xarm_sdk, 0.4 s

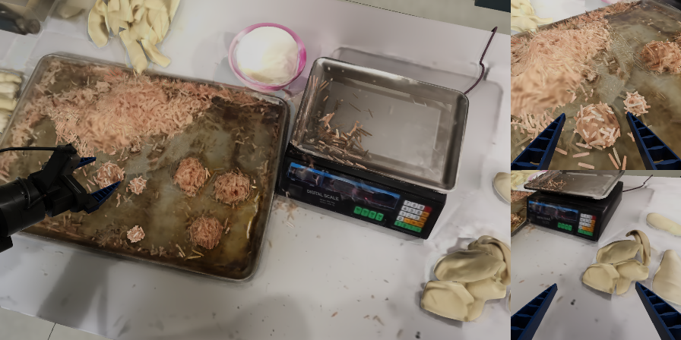R 239 -408 142, 74 33 -58, 37 -93 -5, 101. L 382 380 38, 71 -38 -60, -47 -88 -1, 78. Camera 204 -11 820, 32 8 -94, 25 -97 0
right.set_servo_cartesian([238.6, -408.2, 141.9, -174.8, -54.1, 17.6])
right.set_gripper_position(850)
left.set_servo_cartesian([381.9, 379.7, 37.9, -179.5, -53.1, -28.7])
left.set_gripper_position(660)

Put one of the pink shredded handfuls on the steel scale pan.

left.set_servo_cartesian([381.1, 380.3, 28.9, -179.6, -53.0, -28.5])
